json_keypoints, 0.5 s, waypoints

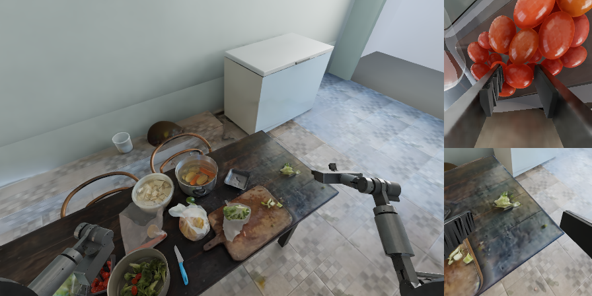R 712 -500 265, 73 1 -68, 1 -100 -1, 96. L 321 520 42, -23 4 -97, 96 -14 -24, 33. Base. Camera 61 -1 1090, 71 0 -71, 0 -100 0
{"right": {"points": [623.7, -500.8, 347.0, 711.2, -441.8, 265.6, 711.9, -557.8, 264.9]}, "left": {"points": [348.8, 515.6, 158.4, 346.3, 516.3, 35.5, 295.2, 523.9, 48.1]}, "base": [0.0, 0.0, 0.000]}

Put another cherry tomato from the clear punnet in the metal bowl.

{"right": {"points": [623.6, -500.8, 347.1, 711.1, -441.8, 265.7, 711.8, -557.8, 265.0]}, "left": {"points": [348.6, 515.6, 158.6, 343.7, 516.7, 36.3, 297.6, 523.6, 47.6]}, "base": [0.0, 0.0, 0.001]}
